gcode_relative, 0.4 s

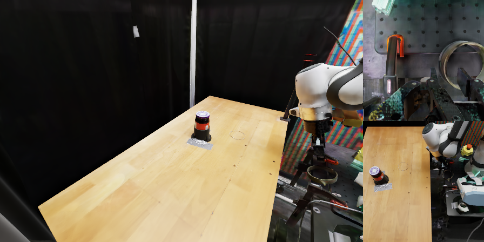R 201 -9 52, -41 0 -91, 0 100 0, 34. Camera 347 663 460, 55 -67 -50, -77 -64 0

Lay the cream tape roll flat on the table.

G91 G1 X-1.4 Y-0.2 Z-1.7 A0.0 B0.0 C0.0 S34.5
